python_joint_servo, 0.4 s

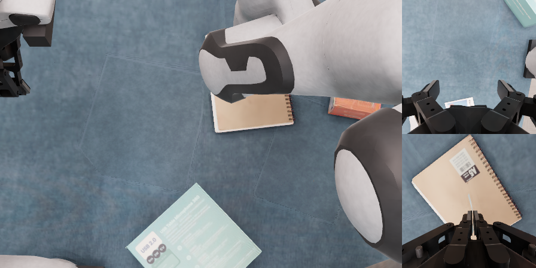R joints 13 7 7 -146 -2 153 2, 429 -95 92, -1 0 -100, -43 -90 0, 3. L joints 1 -41 0 -153 -1 112 44, 328 246 318, -1 -1 -100, -100 -2 1, 85. Camera 14 -13 1020, 29 1 -96, 3 -100 0
right.servo_j([0.220, 0.129, 0.125, -2.542, -0.034, 2.667, 0.028])
right.gripper.move(0.003)
left.servo_j([0.011, -0.712, -0.001, -2.671, -0.020, 1.946, 0.770])
left.gripper.move(0.085)

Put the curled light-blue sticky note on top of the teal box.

right.servo_j([0.231, 0.038, 0.150, -2.603, -0.009, 2.644, 0.044])
right.gripper.move(0.000)
